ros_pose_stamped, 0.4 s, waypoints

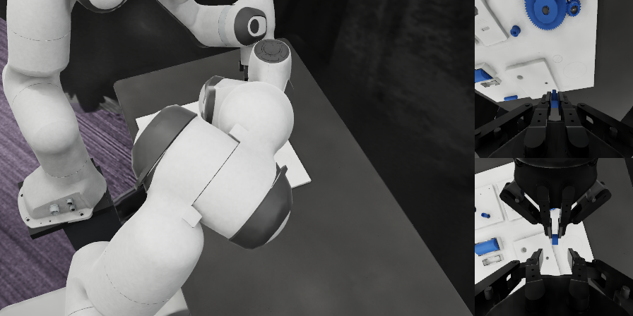R 476 140 152, 7 19 -98, 94 -34 1, 40. L 492 184 119, -20 -55 -81, 94 -34 0, 11. Camera 86 -585 1140, 24 54 -80, 91 -41 0
right_pose: {position: {x: 0.4760, y: 0.1404, z: 0.1516}, orientation: {x: -0.812, y: -0.574, z: -0.087, w: 0.058}}
right_gripper: {position: 0.0401}
left_pose: {position: {x: 0.4915, y: 0.1843, z: 0.1195}, orientation: {x: 0.779, y: 0.548, z: -0.251, w: 0.175}}
left_gripper: {position: 0.0109}

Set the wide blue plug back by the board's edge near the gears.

right_pose: {position: {x: 0.4775, y: 0.1457, z: 0.1275}, orientation: {x: -0.812, y: -0.574, z: -0.087, w: 0.059}}
right_gripper: {position: 0.0399}
left_pose: {position: {x: 0.4915, y: 0.1842, z: 0.1195}, orientation: {x: 0.778, y: 0.548, z: -0.252, w: 0.175}}
left_gripper: {position: 0.0000}
